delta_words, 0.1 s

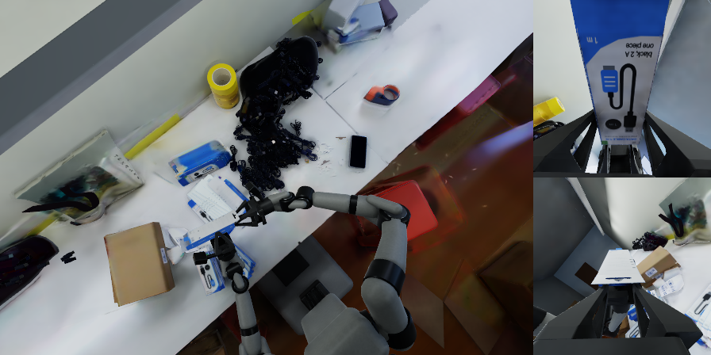R -102 986 5, -90 -15 -42, -38 75 54, 37. L -167 969 -24, -22 -67 71, 40 -72 -56, 61. Camera 1295, 0 99 15, 100 0 0

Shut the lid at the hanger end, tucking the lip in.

R left 1 up 3 tipaway 0 close 1 L right 2 down 1 away 1 cw 1 close 16
